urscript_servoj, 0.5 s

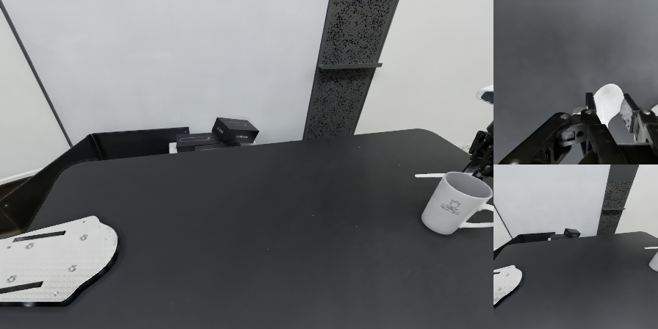R joints -43 35 21 -115 -23 150 -64, 576 -217 88, 6 -2 -100, -85 53 -6, 30. Camera 271 448 463, 76 -21 -61, -25 -97 2
servoj([-0.7431, 0.6105, 0.3728, -2.0108, -0.3931, 2.6228, -1.1179])
rq_move(167)

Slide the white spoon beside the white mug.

servoj([-0.9895, 0.8093, 0.5407, -2.0100, -0.2908, 2.7918, -1.3932])
rq_move(254)
